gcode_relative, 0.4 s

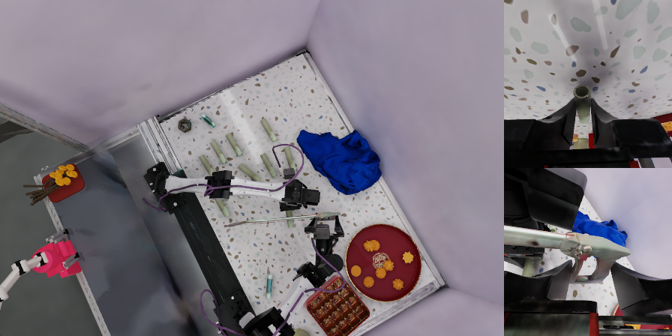R 462 -138 172, 60 79 -16, 78 -51 37, 71. L 379 -38 39, 1 1 -100, 91 -42 1, 25. Camera 219 -13 1434, 9 13 -99, 84 -54 0

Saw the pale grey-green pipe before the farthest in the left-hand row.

T1 G91 G1 X-0.2 Y0.9 Z-1.7 A0.0 B0.2 C0.0 S30.4
T2 G91 G1 X9.2 Y9.0 Z22.0 A-3.4 B-7.1 C-0.3 S0.0
